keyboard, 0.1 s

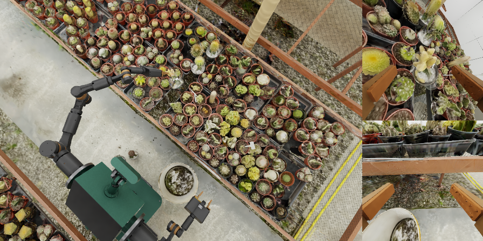R 167 1478 -166, 62 37 69, 74 2 -67, 72. L -119 1307 666, 81 54 23, 57 -61 -55, 72. Camera 2204, 0 97 24, 100 0 0

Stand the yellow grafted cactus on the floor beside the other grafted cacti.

R> x1 L> d6 f5 w2 i1 x1
